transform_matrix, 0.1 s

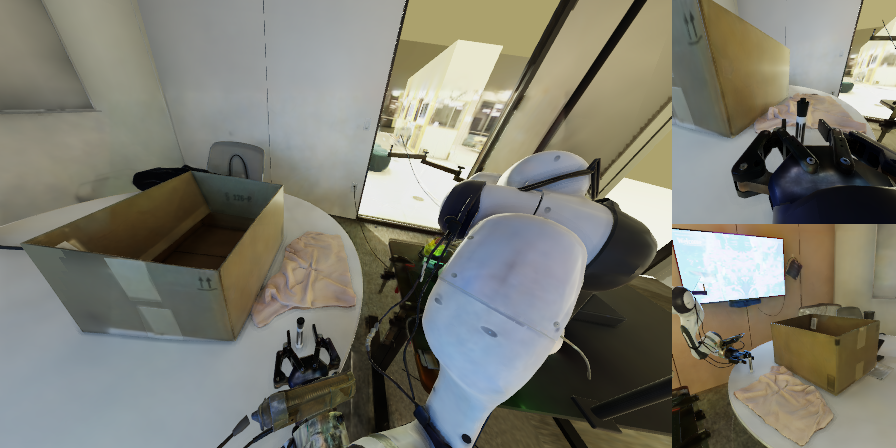R 507 291 75, 43 -90 -9, -90 -43 0, 58. Camera 454 536 553, 4 -85 -53, -98 -13 14
matrix: 0.041 -0.903 0.427 0.507 -0.085 -0.429 -0.899 0.291 0.996 0.001 -0.094 0.075; gripper: 0.058

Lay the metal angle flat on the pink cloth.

matrix: 0.039 -0.911 0.410 0.495 -0.090 -0.412 -0.907 0.308 0.995 -0.001 -0.098 0.091
